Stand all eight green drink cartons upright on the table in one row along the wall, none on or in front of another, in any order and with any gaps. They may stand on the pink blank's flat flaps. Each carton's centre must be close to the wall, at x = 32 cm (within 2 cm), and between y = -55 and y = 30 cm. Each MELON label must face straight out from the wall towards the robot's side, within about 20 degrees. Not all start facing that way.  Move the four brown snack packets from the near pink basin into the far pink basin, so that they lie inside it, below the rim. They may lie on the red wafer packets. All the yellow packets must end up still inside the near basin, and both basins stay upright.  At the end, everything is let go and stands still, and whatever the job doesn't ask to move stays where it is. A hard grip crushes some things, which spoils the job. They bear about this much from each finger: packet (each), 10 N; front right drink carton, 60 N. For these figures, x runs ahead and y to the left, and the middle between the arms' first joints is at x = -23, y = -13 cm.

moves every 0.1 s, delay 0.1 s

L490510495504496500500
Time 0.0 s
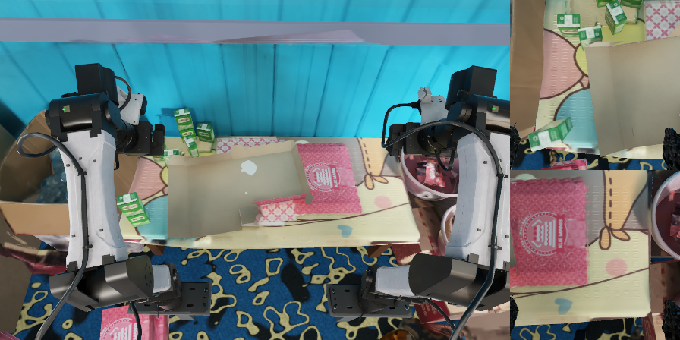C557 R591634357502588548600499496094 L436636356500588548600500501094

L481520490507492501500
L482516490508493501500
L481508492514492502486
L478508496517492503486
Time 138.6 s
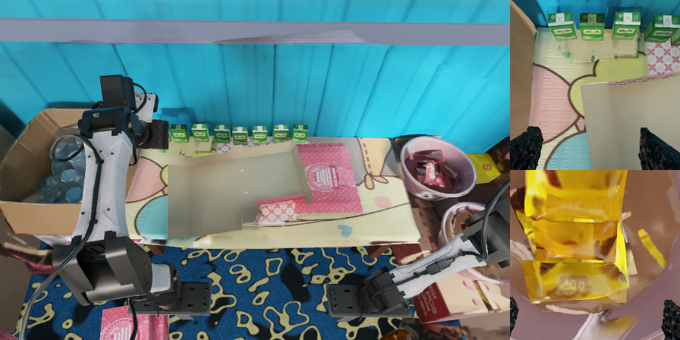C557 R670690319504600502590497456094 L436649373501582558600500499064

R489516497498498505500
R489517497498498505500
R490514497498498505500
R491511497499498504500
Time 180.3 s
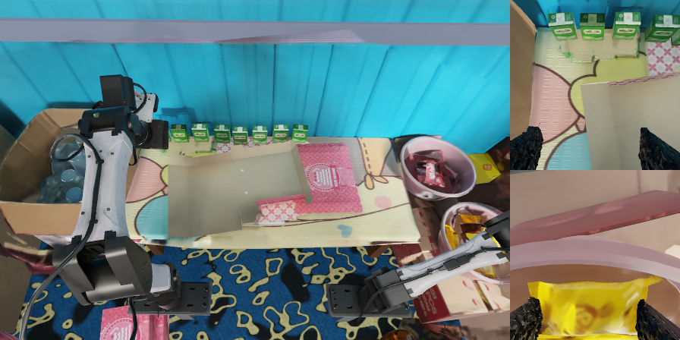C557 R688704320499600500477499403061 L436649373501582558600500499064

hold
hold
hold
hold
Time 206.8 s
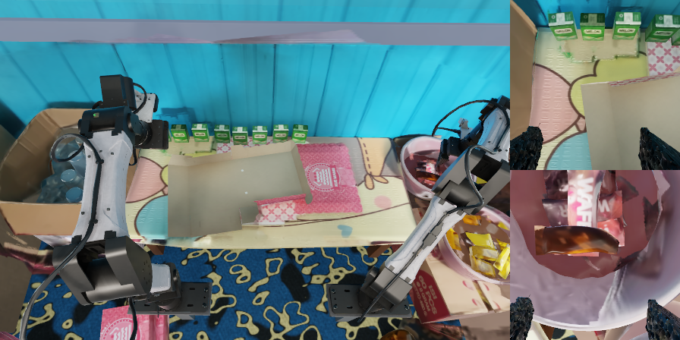C557 R658690379504600504595498468074 L436649373501582558600500500064

R504492448496491504500
R504484453499491501500
R511477457503491497500
R515477460505491495500
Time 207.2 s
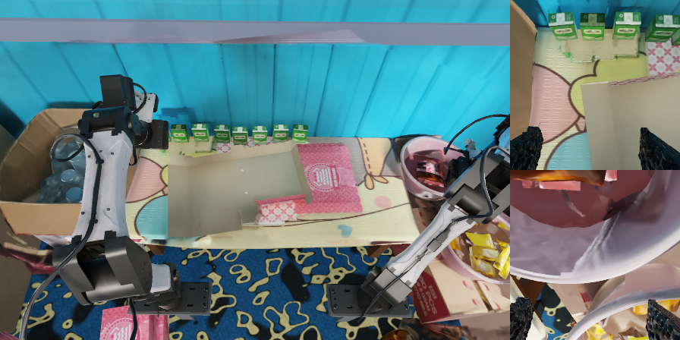C557 R659693362495600496596503472074 L436649373501582558600500500064

R515481462504491495500
R515485460504491495500
R515487459503490495500
R514486460503490495500
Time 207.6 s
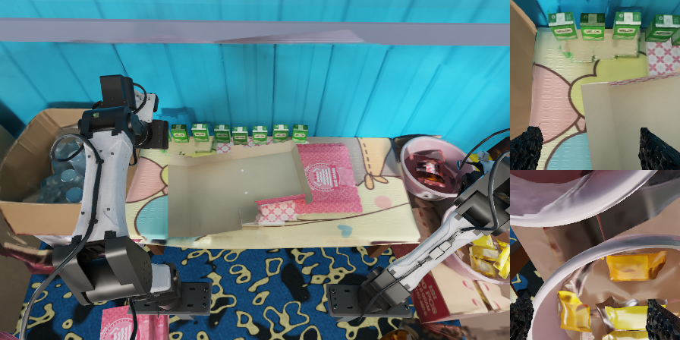C557 R662691349496600497597504477074 L436649373501582558600500500064

R515485460503490495500
R515485459503490495500
R513486460503490496500
R511495466502490496500
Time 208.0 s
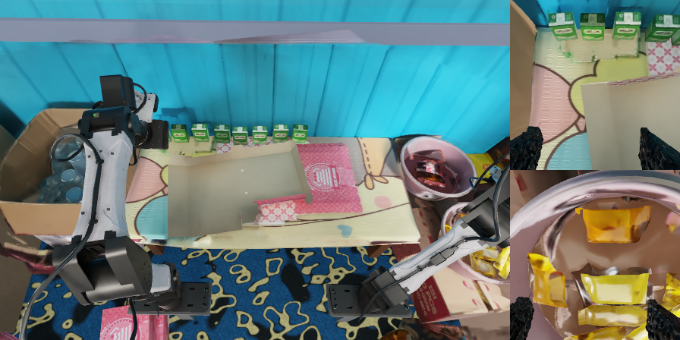C557 R667691336496600498598504483074 L436649373500582558600500500064

R508502475502491496500
R505506483502491496500
R506502489502492495500
R508499493503494494500
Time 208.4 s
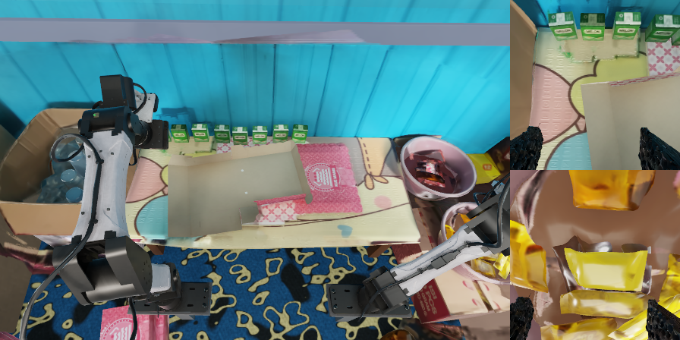C557 R668696328494600498599505489074 L436649373500582558600500500064

R508497495503496494500
R507496497502497495500
R506495497502498495500
R505496497502499496500
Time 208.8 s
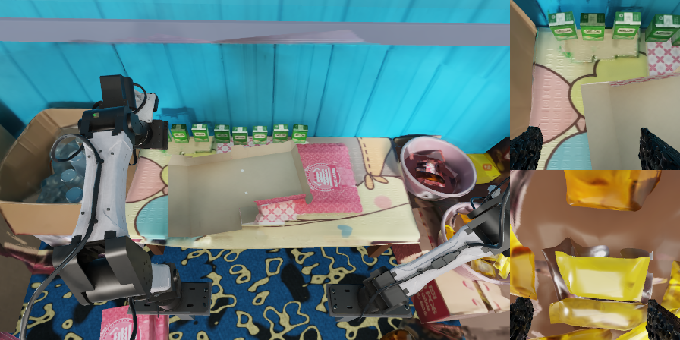C557 R669700328496600498600504491074 L436649373500582558600500500064

R503498496502499497500
R503498497502499497500
R504496497501499497500
R504494497501499497500
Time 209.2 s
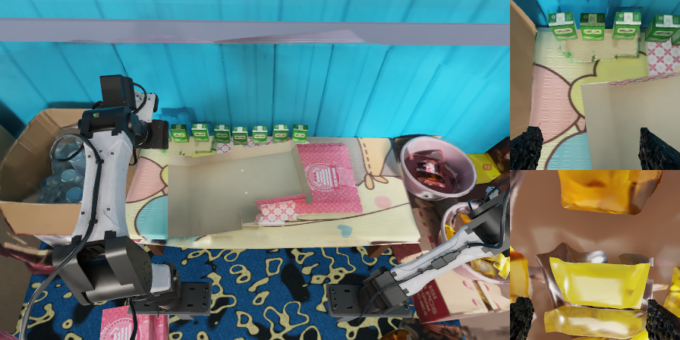C557 R669702328497600499600503492074 L436649373500582558600500500064

R503492497501499497500
R502492496501499498500
R502492496
R502491496
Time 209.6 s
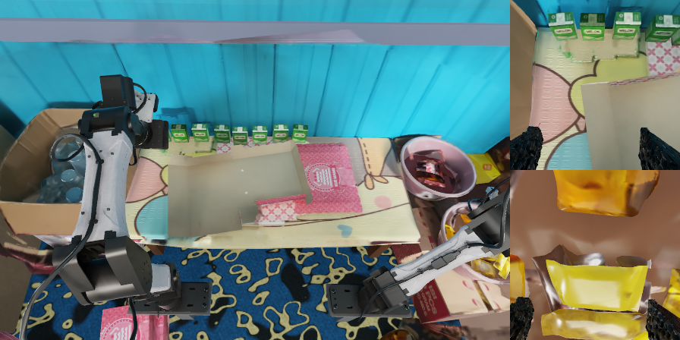C557 R669702328498600499600502492074 L436649373500582558600500500064

R502492496
R501492497
R500493499
R499496500
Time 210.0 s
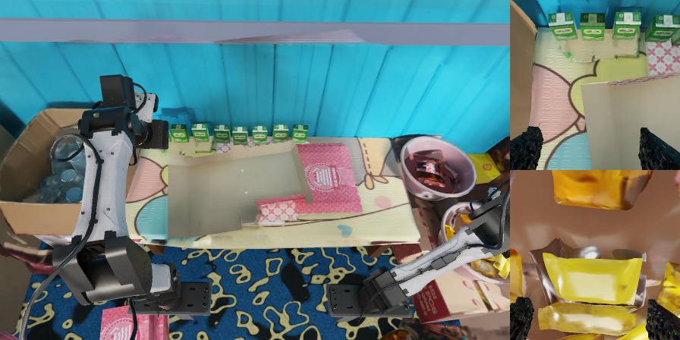C557 R670701327499600500600501492074 L436649373500582558600500500064

hold
R498501500
R498501500
R498501500
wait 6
R499507502
R499511505
R499514506500501500500
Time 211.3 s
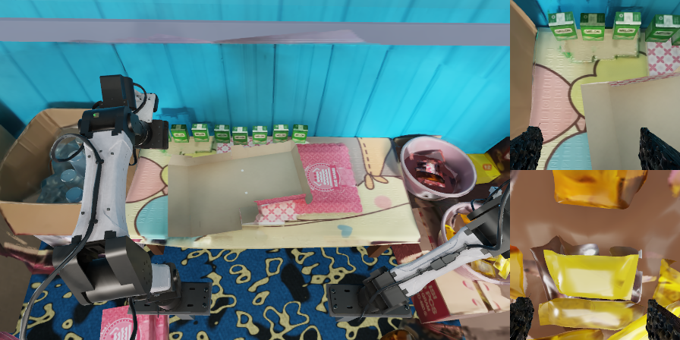C557 R670700327500600500600500493074 L436649373500582558600500500064

R501516505
R504517505
R507516506
R507517507
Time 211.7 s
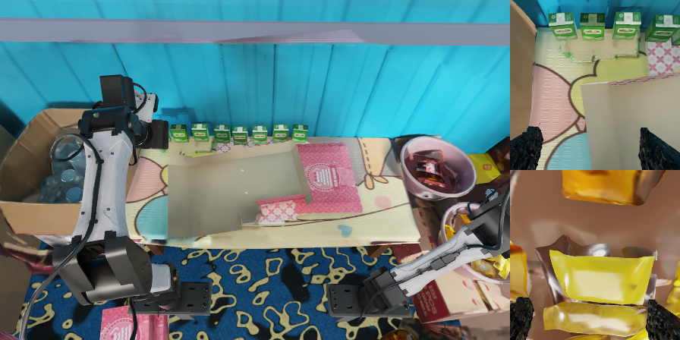C557 R668702326498600499600502492074 L436649373500582558600500500064

R506517506
R506517506
R506517506
R505516506
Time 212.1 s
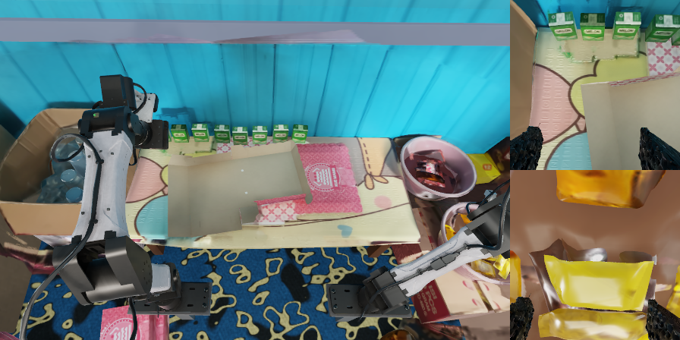C557 R669703326500600500600500492074 L436649373500582558600500500064

R504515506
R504514506
R504514506
R504514506
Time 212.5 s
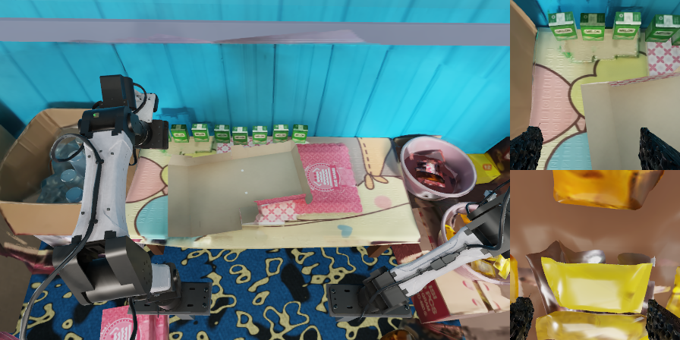C557 R669704326500600500600500492074 L436649373500582558600500500064

R503512505
R502508504
R501503502
hold
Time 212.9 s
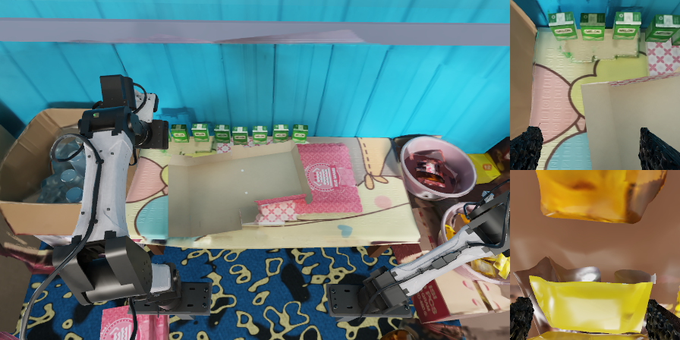C557 R670707328500600500600500491074 L436649373500582558600500500064

hold
hold
hold
R499500500500500501483
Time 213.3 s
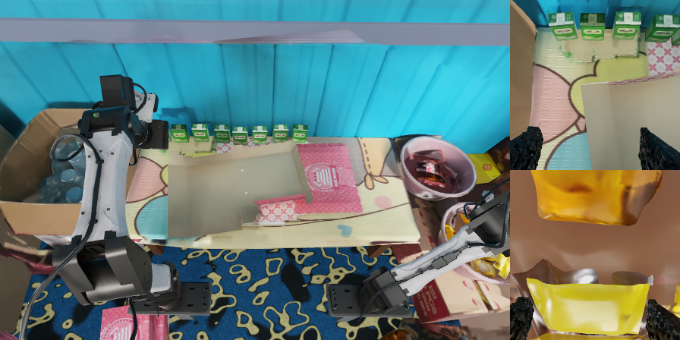C557 R670707328501600500600499491074 L436649373500582558600500500064

R499500500500500501483
R499500500500500501492
hold
hold
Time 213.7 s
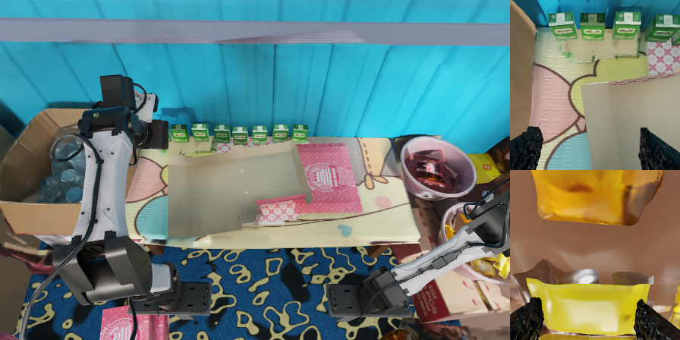C557 R670707328500600500600500491059 L436649373500582558600500500064

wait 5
R500488500
R500477500
R500466508
R501460515500499500500
R499469528500498500500
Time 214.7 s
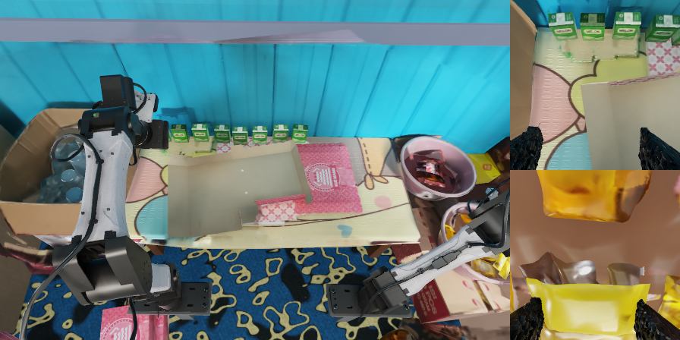C557 R671702329500600500600500491059 L436649373500582558600500500064

R497481534
R494496529
R494507521499500503500
R497509514
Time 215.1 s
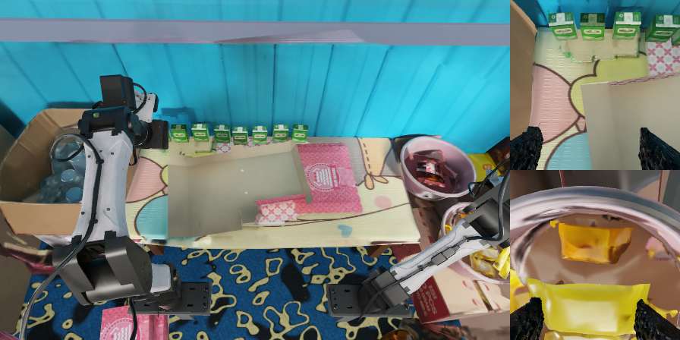C557 R671697340501600500600499495059 L436649373500582558600500500064

R501507512500501500500
R503503512
R504503509
R505503506
